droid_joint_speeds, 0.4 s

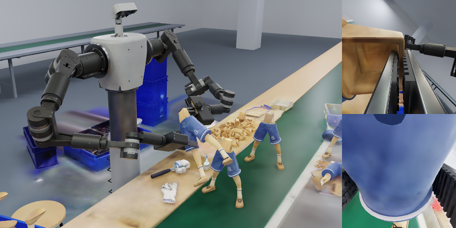R joints -45 39 31 -91 120 31 -100, 596 -247 329, 44 82 -36, 82 -20 54, 63. L joints -138 -106 141 -44 -131 60 58, 525 -189 456, -26 -95 19, -71 32 62, 3. Camera 1326 -1485 1000, -52 78 -34, 83 56 0

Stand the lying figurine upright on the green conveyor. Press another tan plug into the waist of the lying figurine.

[0.00, 0.00, 0.00, 0.00, 0.00, 0.00, 0.00, 0.72, 0.01, 0.00, -0.01, 0.01, -0.01, -0.02, 0.02, 0.60]
